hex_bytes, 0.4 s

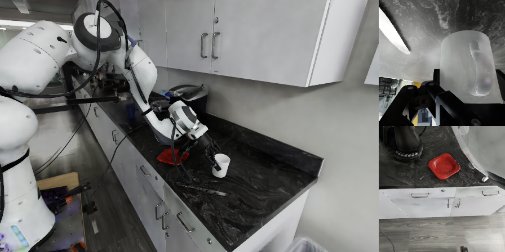R 154 468 714, 63 74 -24, 39 -3 92, 70. Camera 545, 1 37 93, 100 -2 0

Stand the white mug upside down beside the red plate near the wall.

87480B7887E9B9D832A74
